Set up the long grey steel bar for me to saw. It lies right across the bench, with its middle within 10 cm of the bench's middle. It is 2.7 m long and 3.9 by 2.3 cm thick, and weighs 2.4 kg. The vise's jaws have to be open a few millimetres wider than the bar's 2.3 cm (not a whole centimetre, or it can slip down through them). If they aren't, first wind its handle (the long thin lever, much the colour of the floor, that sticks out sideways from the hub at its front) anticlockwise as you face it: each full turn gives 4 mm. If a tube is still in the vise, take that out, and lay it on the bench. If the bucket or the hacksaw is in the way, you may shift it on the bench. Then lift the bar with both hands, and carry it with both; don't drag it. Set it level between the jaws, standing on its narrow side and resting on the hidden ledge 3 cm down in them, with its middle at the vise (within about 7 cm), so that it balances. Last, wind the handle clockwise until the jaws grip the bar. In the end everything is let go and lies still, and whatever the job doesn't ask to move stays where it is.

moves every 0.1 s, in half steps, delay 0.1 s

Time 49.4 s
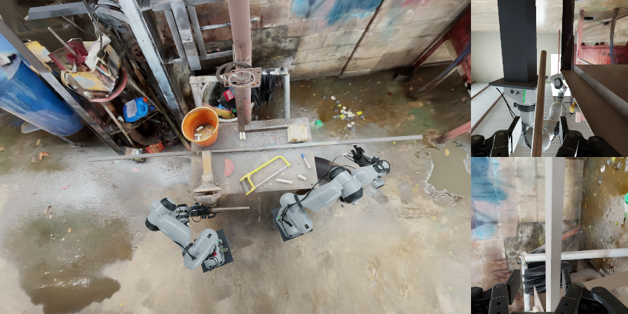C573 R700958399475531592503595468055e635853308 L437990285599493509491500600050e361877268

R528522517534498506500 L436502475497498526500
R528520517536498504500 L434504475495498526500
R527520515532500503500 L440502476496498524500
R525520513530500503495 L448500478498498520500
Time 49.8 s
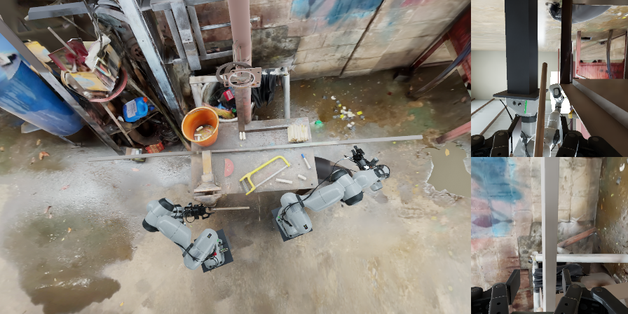C573 R702962400474521594502598479055e640863306 L428991284599504509491500600050e361869267

R523514512528500505495 L460500480498500518500
R521506512524500504495 L468500481499500514500
R519502510522500502500 L476500481499500512500
R517498510520500502500 L482500482499500510500
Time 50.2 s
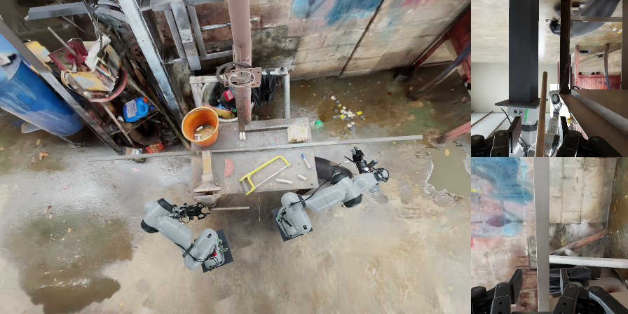C573 R704966401474511596501599489050e643873304 L420992284599514509491500600050e361863266

R515496508518500502500 L486500482497500510500
R515496508518500504500 L486500480497500508500
R514496505518500504500 L486500480499500508500
R514498503518500504500 L486500482499500508500
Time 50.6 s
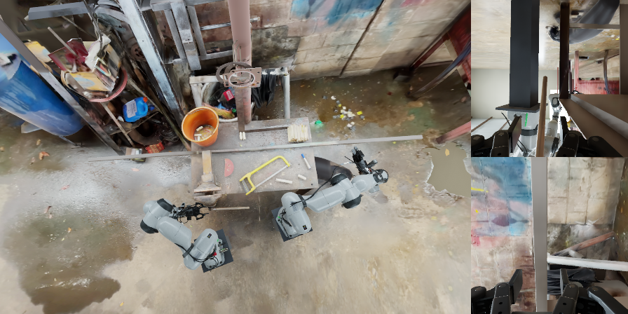C573 R705967402474507596502600493050e643878303 L417992283598517509491500600050e361861266

R514496503516500504500 L492498483499500506500
R512494501512500503500 L498498484
R512490503510500503500 L502498484
R510488503510500503500 L504498484
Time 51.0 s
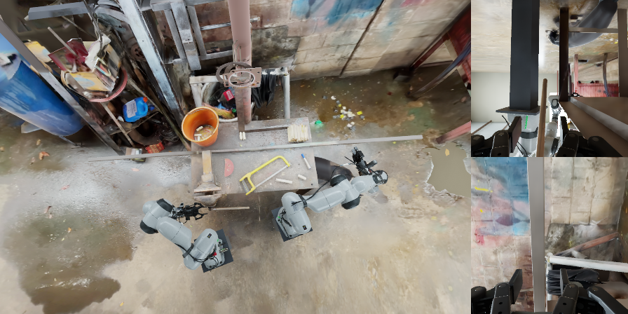C573 R705968402474504596501600496050e644881302 L415993283598520509490500600050e362860265

R508486503510500503500 L506498485
R506488501510500505500 L506498485
R506492499508502505500 L503498486
R504498498 L503498490
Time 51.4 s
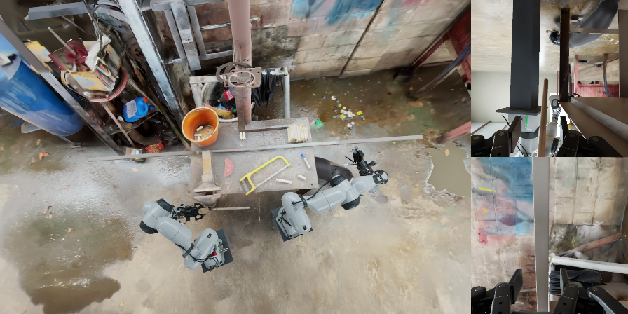C573 R706966402474501597501600499050e644883302 L415993282598520509490501600050e362860265

L500498496
hold
R500498504
R500496504
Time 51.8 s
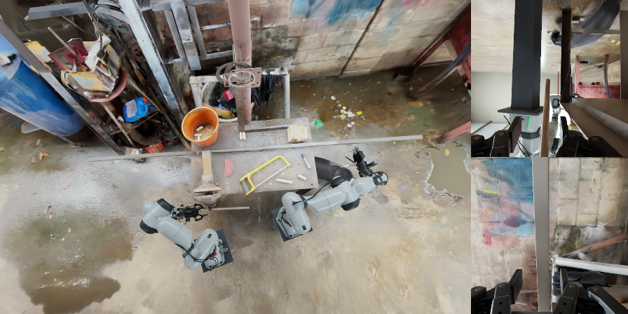C573 R706966402475499597500600501050e644884301 L415992281598520509491501600050e362859265

hold
hold
hold
hold
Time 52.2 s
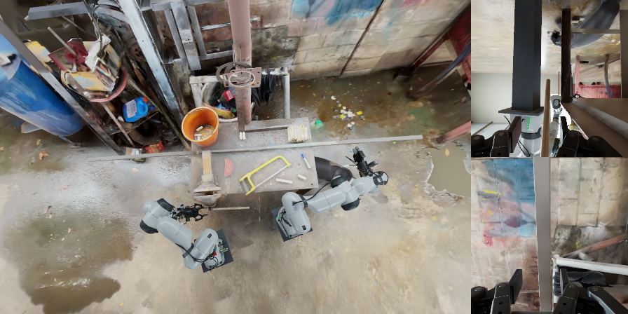C573 R706966402474499597499600501050e644884301 L415992281597521509491500600050e362859265

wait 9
L480492500504494502500
L460484498509492507500
L434472495515490510500
L414458495521486514500
L418452497519486512500
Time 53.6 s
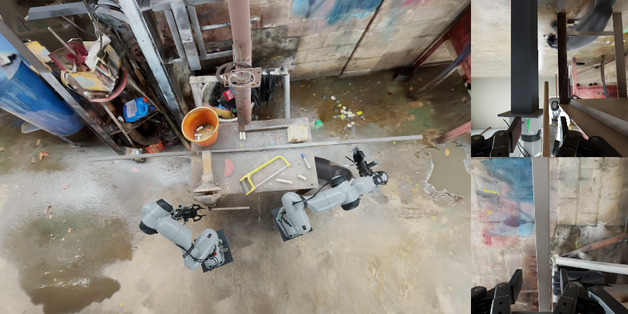C573 R706966402474499597500600500050e644884301 L410992280596523512489495599050e362857264

L416444497519486512500
L418442495521488512500
L416442495523488512500
L438452496517492510500
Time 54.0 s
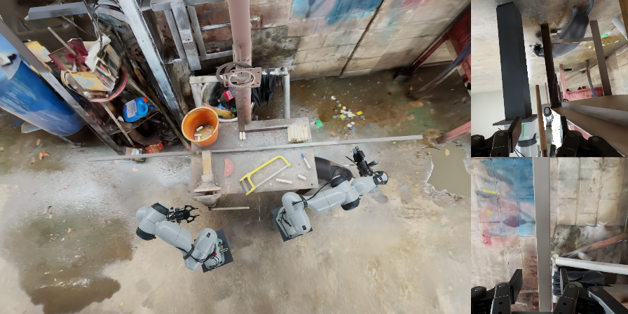C573 R707966402474500597500600500050e644884301 L397987280593529522482484597050e360851257

L438452502517492510500
L435452509519490510500
L426448516523490512500
L438456516519490510500
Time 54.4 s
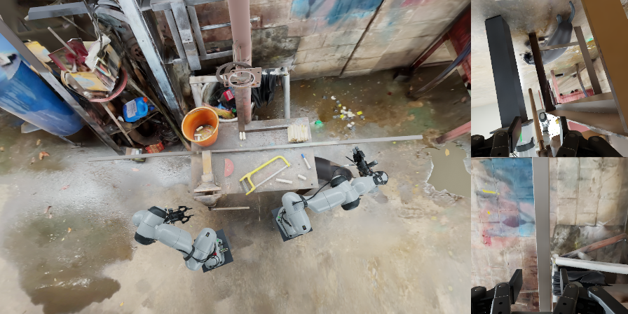C573 R706966402474500597499600500050e644884301 L386981281589533531478472594050e360844251

L435454527523488512500
L431456541527486515500
L439460542525486513500
L440460554527486515500
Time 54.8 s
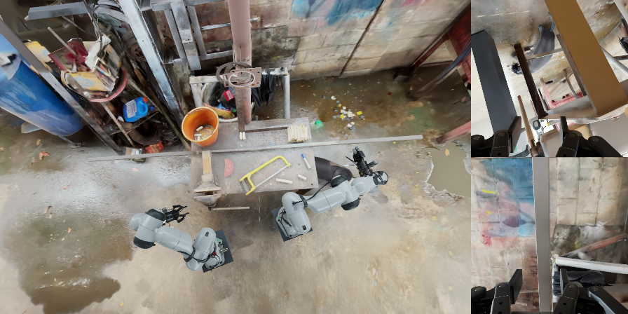C573 R706966402474500597499600500050e644884301 L376977285584536541475460588050e361840247

L439460566530484517500
L447464563527486515500
L451468569526486517500
L452472577526486517500
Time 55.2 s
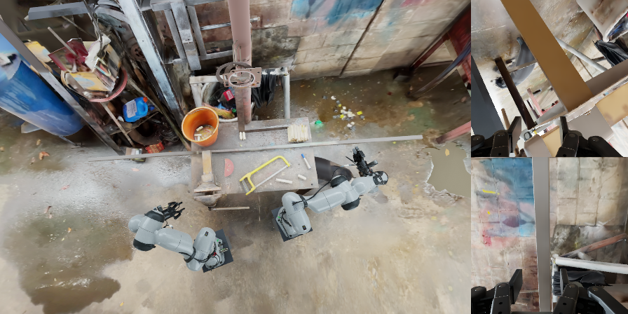C573 R706966402474500597499600500050e644884301 L369972294577536552472446579050e362838245

L453474584526486517500
L456474590526486517500
L456474592526486519500
L458474594526486519500
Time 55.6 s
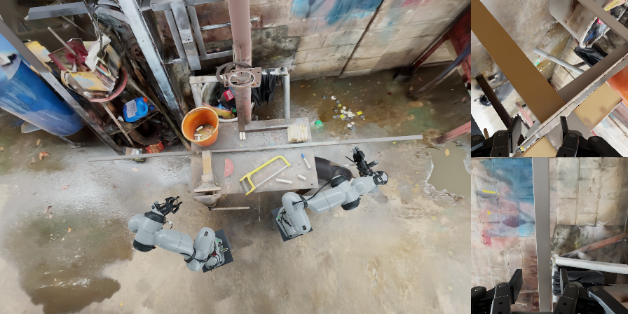C573 R706966402474500597499600500050e644884301 L364970304571535561471435570050e362837245

L467478569519490514500
L470480571519490514500
L470482577523488514500
L470480591526486517500
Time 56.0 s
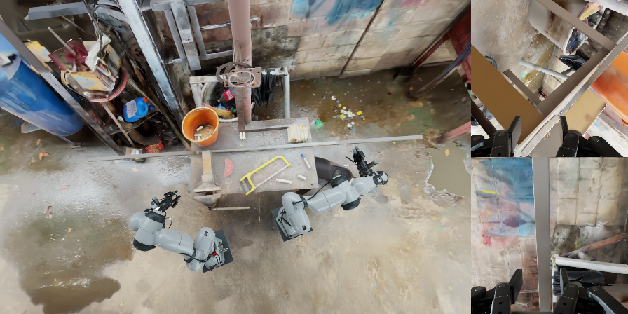C573 R706966402474500597499600500050e644884301 L361968316564534569473426561050e363836245

L473484600528486517500
L477488604528486517500
L480492598528486517500
L484500599528486517500
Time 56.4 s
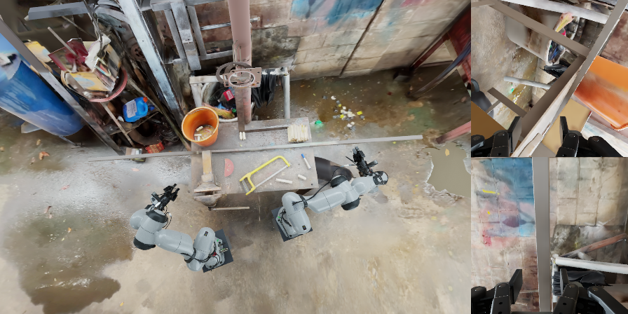C573 R706966402474500597499600500050e644884301 L359965329555530578477416549050e363837247

L485506601529486515500
L487508603529486515500
L489508609529486515500
L490508612529486515500
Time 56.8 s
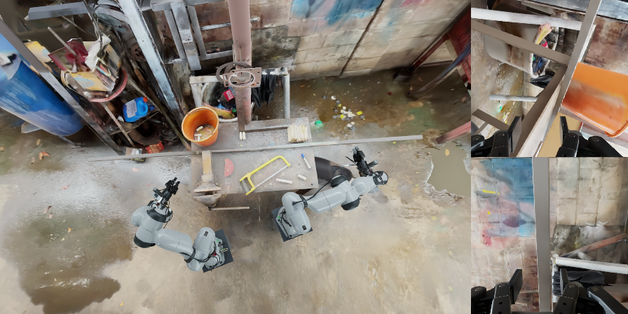C573 R706966402474500597499600500050e644884301 L358965342546524585482408536050e362840249

L490508616527486515500
L490508592521490510500
L490508593521490510500
L488506597523490512500
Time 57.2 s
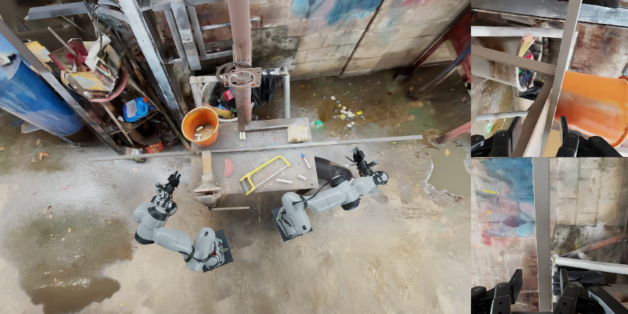C573 R706966402474500597500600500050e644884301 L359965356539518590487404524050e360845252

L487506607525488513500
L489506589521490510500
L489506585519490508500
L488506577517490508500
